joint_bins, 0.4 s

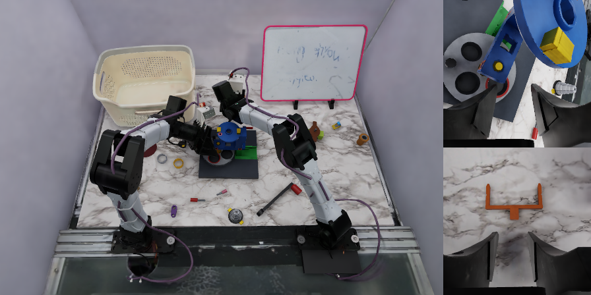R joints 37 145 116 -15 36 28, 550 -8 36, 81 -13 -57, -15 -99 1, 44. L joints -18 103 62 -21 56 15, 303 75 94, 1 -86 -51, -74 -35 58, 52. Camera -168 55 940, 49 -1 -87, -1 -100 1

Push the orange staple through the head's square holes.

128 127 125 131 128 127 120 128 128 128 128 128 128 145
